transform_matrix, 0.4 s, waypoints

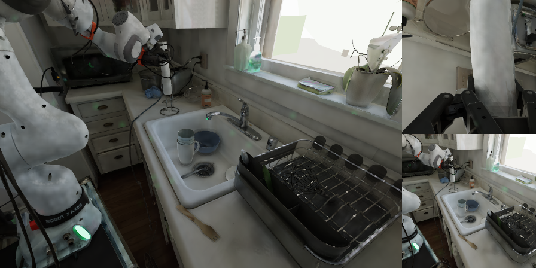R 656 380 319, 75 34 -56, -41 91 1, 44. Camera 65 -525 501, 58 61 -54, 72 -69 0
matrix: -0.516 -0.412 0.751 0.656 -0.227 0.911 0.345 0.380 -0.826 0.008 -0.563 0.319; gripper: 0.044

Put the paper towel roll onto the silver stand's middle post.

matrix: -0.504 -0.402 0.764 0.664 -0.209 0.915 0.344 0.378 -0.838 0.014 -0.546 0.265
